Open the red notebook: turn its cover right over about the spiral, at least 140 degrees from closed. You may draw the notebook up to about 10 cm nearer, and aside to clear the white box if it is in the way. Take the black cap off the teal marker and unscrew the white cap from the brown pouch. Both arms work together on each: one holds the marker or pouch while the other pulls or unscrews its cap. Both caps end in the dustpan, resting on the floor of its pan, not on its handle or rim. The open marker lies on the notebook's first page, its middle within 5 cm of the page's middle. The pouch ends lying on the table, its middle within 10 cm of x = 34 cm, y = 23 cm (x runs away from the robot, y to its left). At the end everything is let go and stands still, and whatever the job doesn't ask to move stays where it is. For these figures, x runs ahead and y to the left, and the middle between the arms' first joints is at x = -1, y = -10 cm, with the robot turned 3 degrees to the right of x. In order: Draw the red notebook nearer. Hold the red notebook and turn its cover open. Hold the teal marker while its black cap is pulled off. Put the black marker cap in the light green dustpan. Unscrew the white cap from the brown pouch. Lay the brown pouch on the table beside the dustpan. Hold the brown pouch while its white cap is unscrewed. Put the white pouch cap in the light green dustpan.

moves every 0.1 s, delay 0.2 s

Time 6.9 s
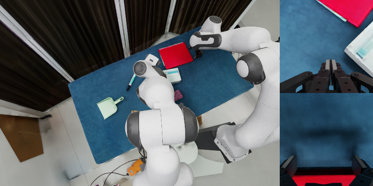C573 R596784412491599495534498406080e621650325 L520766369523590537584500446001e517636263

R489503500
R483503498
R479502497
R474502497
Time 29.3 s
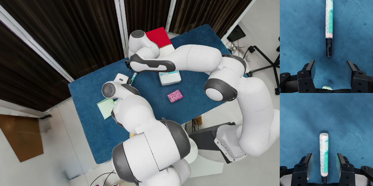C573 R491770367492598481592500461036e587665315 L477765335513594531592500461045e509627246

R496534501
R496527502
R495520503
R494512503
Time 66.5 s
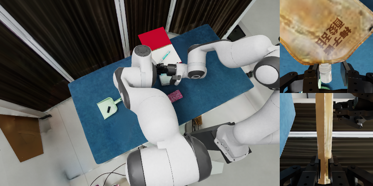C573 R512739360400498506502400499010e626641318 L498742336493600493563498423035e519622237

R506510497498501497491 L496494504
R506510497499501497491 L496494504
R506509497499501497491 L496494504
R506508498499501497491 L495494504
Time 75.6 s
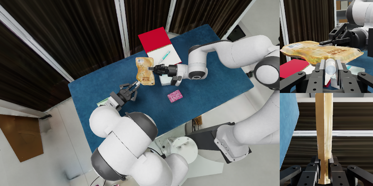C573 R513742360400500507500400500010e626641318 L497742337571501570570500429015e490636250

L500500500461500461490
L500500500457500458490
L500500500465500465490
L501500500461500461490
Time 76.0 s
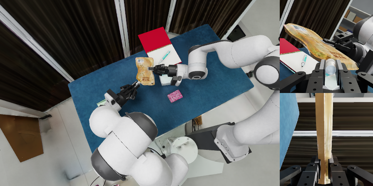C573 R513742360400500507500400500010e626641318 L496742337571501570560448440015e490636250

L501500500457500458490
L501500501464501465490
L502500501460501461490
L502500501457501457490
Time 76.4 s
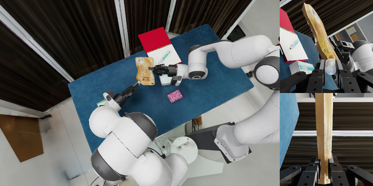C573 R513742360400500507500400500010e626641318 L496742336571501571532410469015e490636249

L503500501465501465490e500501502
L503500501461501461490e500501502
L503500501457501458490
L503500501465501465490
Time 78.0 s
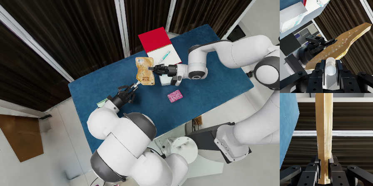C573 R513742360400500507500400500010e626641318 L492743333570502571442445560015e490636249

L472509487488507518490
R500501494500499499491 L471510489486507521490
R499502489501498498491 L472511489485508522490
R497504475501495495491 L473512490485508522490
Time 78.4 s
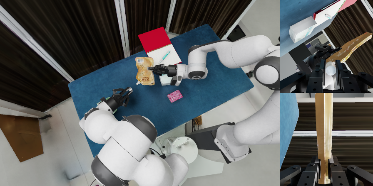C573 R513742360400500507500400500010e626641318 L484746328572518567452443567015e491634246

R496506462502492492491 L474513490485508522490
R496506453503490490491 L476513491486507521490
R496505448504489489491 L477512491487506519490
R497503452504490489491 L480510492489506516490
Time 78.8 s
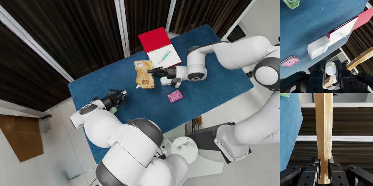C573 R512744354400504502496400500010e625640317 L476750325569543559469444577015e495630243

R498503452504490489491 L480510491489505515490
R498503451504490489491 L479511491488505516490
R499503455504491489491 L481511492489505515490
R496505455504490489491 L480510492489505516490
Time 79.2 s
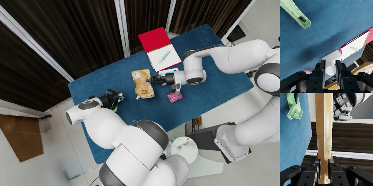C573 R509746340401513492487401496010e622637312 L470753322563559551481449584015e498629242

R493506454504489488491 L479510492489505516490
R493506459504490490491 L480509493490505515490
R488507460504490490491 L479509493489505515490
R484509460504490489491 L478510492489505516490
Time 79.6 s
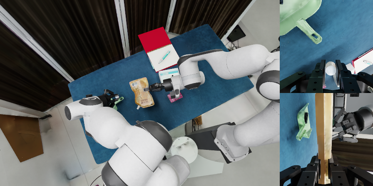C573 R507748327404523482478403491010e619634306 L464756320554573542492455589015e500628242

R484509465503491490491 L479509493489504515490
R478509466503491490491 L479509493490504515490
R474510467504490490491 L478509492489505515490
R474510470503491490491 L480509493490505515490
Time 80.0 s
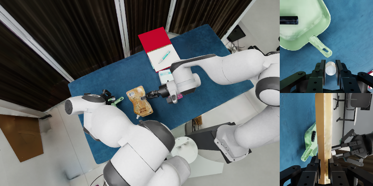C573 R503752314409533474470406486010e615633303 L458759317544584532502464593015e501628242

R471512469503490490491 L479509492490504515490
R470515468503490490491 L478510492489504516490
R471516471502491491491 L480511492490504515490
R469518469502491491491 L480513491489504515490
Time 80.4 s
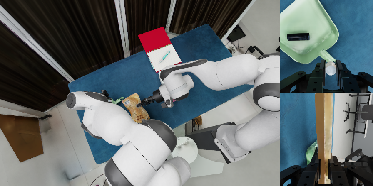C573 R497754304417544466462410478010e610633300 L452761315532592522510473596015e502628243

R470518470502491491491 L480514491490504515490
R471517472502492492491 L480515491490504515490
R476513481501495494491 L485513493492503511490
R479512485501496495491 L487513494493503509490
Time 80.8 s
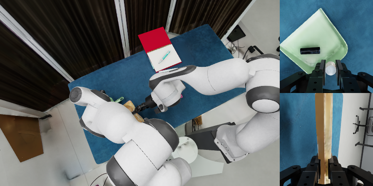C573 R490758293425553459456415471010e604636300 L447763313518597513517484597015e504628244

R482511488501496496491 L488512495493502508490
R483511489501496496491 L488512495494502508490
R484510490501497496491 L489511496494502507490
R486509491501498497491 L490511497495502507490
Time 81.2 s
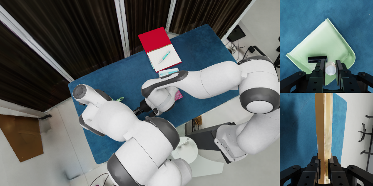C573 R485760287431557456453418467010e600639299 L443765311510599507520491598015e504628245

R488508494500499497491 L492510497496502506490
R489508495500499498491 L492510497496502505490
R490508496501498498491 L493510497496502505490
R489508496501498498491 L492509497496501505490
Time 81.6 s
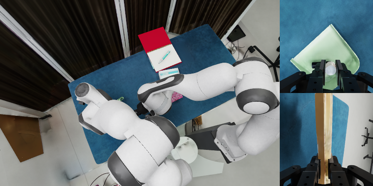C573 R483761284434560454452420465009e597640299 L442765310505600504522495598015e504628246

R490508496 L492509497496501505490
R491507498 L494509498496501504490
R493506500 L495508499497501503490
R494506502 L496508499498501502490
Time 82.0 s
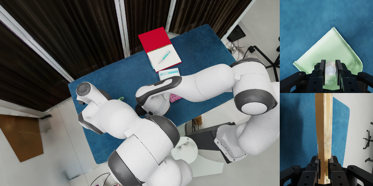C573 R481762282436561453451421464009e596641299 L440766310502600502522498597015e504629247

R495505503 L496508499498501502490
R495505503 L496507499498501502490
R495505503 L497507499
R496505502 L498505500
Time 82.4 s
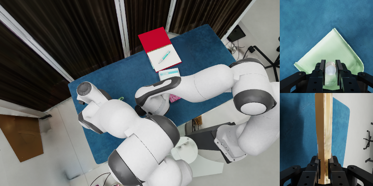C573 R481762282436561453451421464009e595642299 L440767310501600501523499597015e504629247

R497504501 L498502501
R498502500 L499500502
L499499502
L499498502
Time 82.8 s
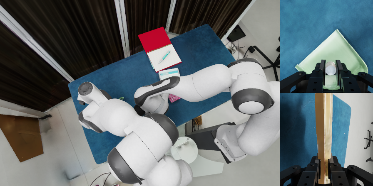C573 R480763282436561453451421464009e594643300 L439768309500600499523501597015e504630248

L499498502
hold
hold
hold
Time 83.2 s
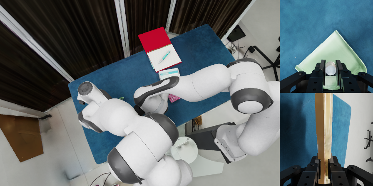C573 R479764282436561453451421464009e594643300 L439768309500600500523500597015e504630249

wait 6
R501500500 L501501499500504499490
R501502500 L501502500500508499490
R502505500 L500503500500516499490
R502507500 L499504501500522499490
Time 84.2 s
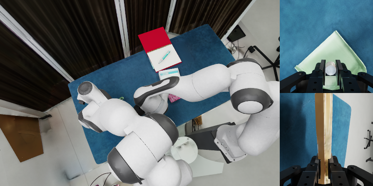C573 R479764282436561453451421464009e594643300 L439768310500600500524500597015e504630249

R502510500 L498506501500525499490
R502513499500499499491 L496508500500525500490
R502515499 L496517500500520500490
R501517499 L496526500501514500490
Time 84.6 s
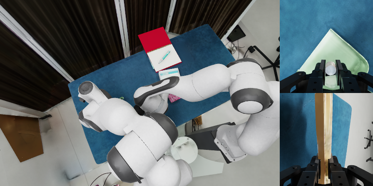C573 R479764282436561454450421464009e594644300 L440769310500600499542501591015e503630249

R501517499 L495531501501508500490
R500517499 L495533502502505500490
R498515500 L495526503502503500490
R497513500 L495519505503502500490
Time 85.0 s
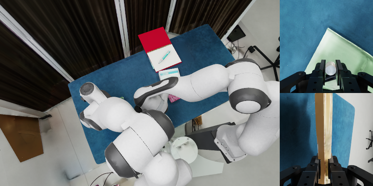C573 R480767282437562453449422464009e593644301 L440775309501600497553502585015e501633252

R496510500 L495510505503501500490
R495508501 L496504506504501500490
R495507501 L496501505504501500490
R495506501 L496500504504501500490
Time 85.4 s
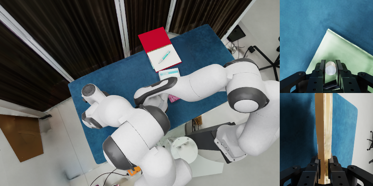C573 R481769282438563453449422464009e592646301 L440781309501600496554503584015e499636256

R495506501 L496500504504501500490
R495506500 L497500503504501500490
R496505500 L497501502
R498503500
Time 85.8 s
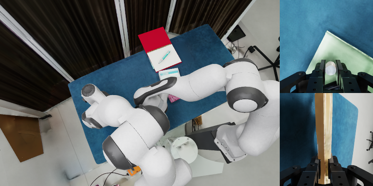C573 R481770282438562453450422463009e592646302 L439781309501600497555502584015e499636256

R499500500500501500526 L500501500500500500514
R500498500500501500526 L501501500500500500512
R500497500500501500524 L502500500500500500512
R501497500500500500515 L501500500500500501505
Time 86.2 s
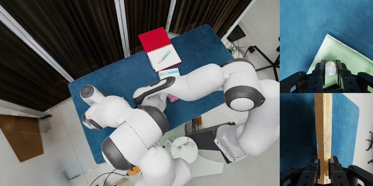C573 R480771282437562453450421463011e591648303 L438781310501600499555500583015e498636256

R502498500500500500506
R502499500
R502499500 L502500499
R502499500 L502500499
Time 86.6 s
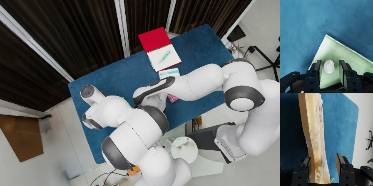C573 R479771282437562453450421464035e591648303 L438781310501600500555500583026e498636256

R502499500
R502499500
R502499500
R502499500
R502499500 L499499499
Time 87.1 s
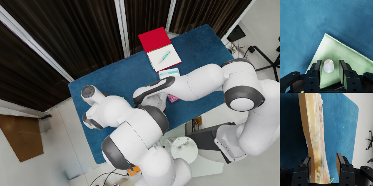C573 R479771282437562453450421464035e591648303 L439782310500600500555500583026e498636256

R502499500 L498499498
R504500500 L499495498
R505502501 L499492499
R507506503 L500482499
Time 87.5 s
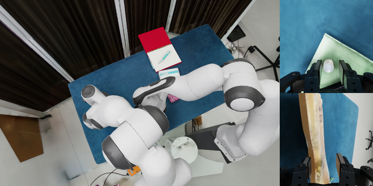C573 R479771282437562453450421464035e591648303 L439782310500600500555500583026e498636256

R509510505 L501473500
R512513507 L502462500
R514515508 L504454498
R516514510 L505449496499500498540
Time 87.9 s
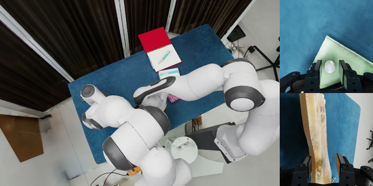C573 R481772283437562454450422463035e591648303 L438779310499600500555501584026e499635255

R517512510 L505447495499500498540
R518509511 L506448494499500498540
R519506511 L506449494499501498540
R521501512498499502500 L506454494499501498540
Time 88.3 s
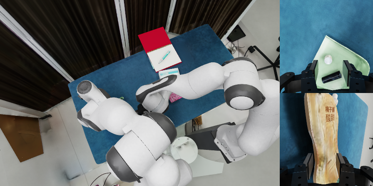C573 R485776287437564455449423462035e592648304 L437766311499600500555500584041e503630248

R523497513498499502500 L506457494498501498531
R526488514 L505466494498500499524
R528480515 L504474495498500499515
R529470514 L503483496498500499507
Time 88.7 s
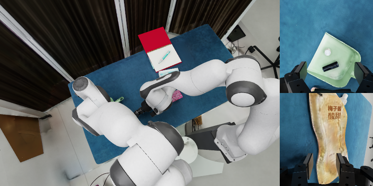C573 R491777292437563455449423463035e595647306 L438754311499600501555500584074e506626241

R528466512498497500500 L502489496
R525468508498497499500 L502493496
R522471504498498499540 L501494496
R520476501498498498540 L501494496
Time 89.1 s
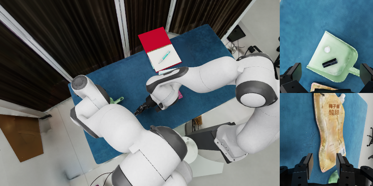C573 R497770298435562456450422463035e601641304 L438750311500600501554499584085e508624238

R518481499497498498540 L501494496
R516485498497498498537 L500494497
R514488499497498498528 L500494499
R511492498497498498519 L500496500
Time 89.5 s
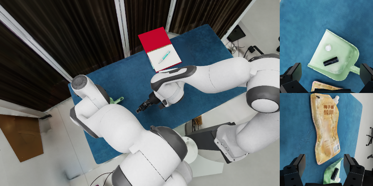C573 R501763300435562456451422462061e606635299 L439750310500600500555500584085e508624238

R510493498497498498510
R509493498497498498500
R509492498496498498500
R510491499496498499500
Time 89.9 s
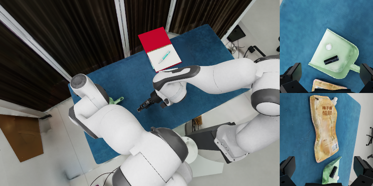C573 R503760301435562456450422462085e608632297 L439748310500600499555501584085e508624237

R509493499497498499500
R508496498497498498500
R507498496497498498500
R505499495497498498500
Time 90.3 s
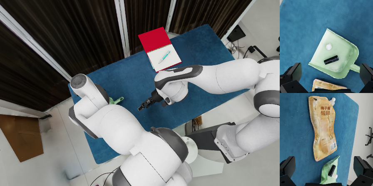C573 R504758302435562456451422462085e610631295 L439748310500600499555501584085e508624237

R505500495497498498500
R504500496497498498500
R504500497497498499500
R503499499
